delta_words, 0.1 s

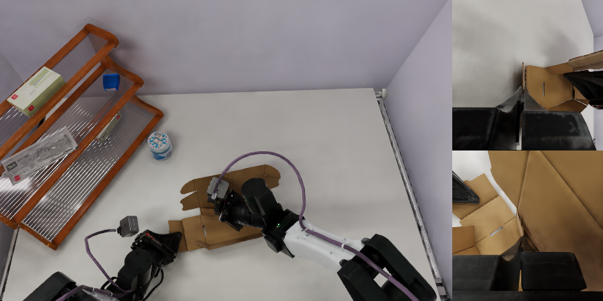R -13 871 269, -78 53 33, 36 -4 93, 0. L -124 898 213, 26 41 88, 66 -73 14, 1. Camera 918, 1 89 46, 100 -1 0

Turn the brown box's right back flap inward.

R right 5 away 5 tipaway 0 L right 0 tipaway 0 close 1
